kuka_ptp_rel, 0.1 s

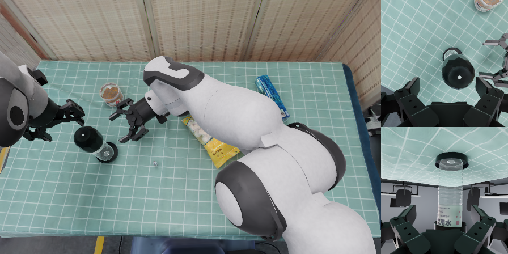R joints 12 50 16 -88 65 111 0, 525 230 120, -40 85 -34, -90 -43 -4, 85. L joints 6 -10 3 -134 0 123 -64, 471 323 267, -1 0 -100, 46 -89 0, 85. Camera 224 -23 860, 37 0 -93, -5 -100 -2

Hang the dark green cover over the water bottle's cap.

R: PTP_REL {A1 -0.13, A2 -0.06, A3 0.16, A4 -0.05, A5 -0.22, A6 0.04, A7 0.31}
R: GRIP(85.0)
L: PTP_REL {A1 0.23, A2 -0.02, A3 -0.20, A4 -0.02, A5 -0.06, A6 0.01, A7 0.27}
L: GRIP(85.0)
